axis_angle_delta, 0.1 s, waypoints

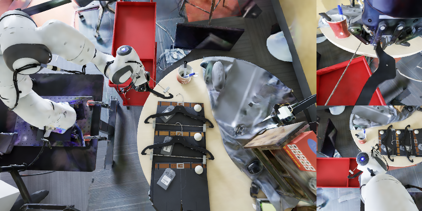R 489 176 81, 24 -19 -95, -44 -89 7, 25. Camera 559 -212 1197, 0 24 -97, 100 0 0

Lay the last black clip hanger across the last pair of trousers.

position: 0.8 -8.0 1.2; rotation: -0.01 0.05 -1.00 21.5; gripper: 0.0
